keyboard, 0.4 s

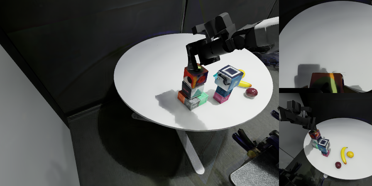R 217 422 557, -30 65 70, 92 1 39, 74. Camera 654, -6 72 70, 100 9 0

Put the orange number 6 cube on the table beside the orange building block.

-
